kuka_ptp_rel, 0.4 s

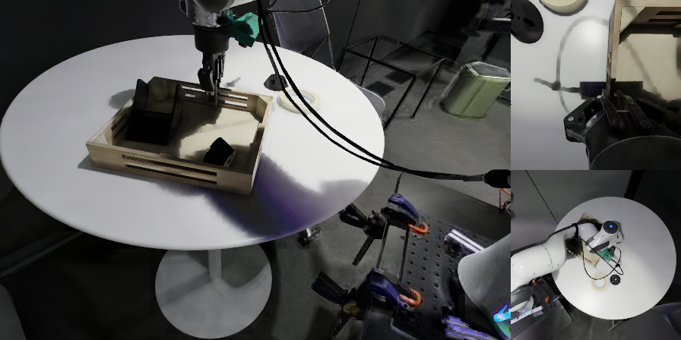R joints -9 35 2 -89 -1 123 -24, 690 -89 31, -3 1 -100, -32 95 1, 23. Camera 328 431 384, 29 -67 -69, -88 -47 9

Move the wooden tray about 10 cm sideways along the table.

PTP_REL {A1 0.02, A2 -0.19, A3 -0.01, A4 -0.35, A5 0.03, A6 0.48, A7 0.04}
GRIP(0.3)
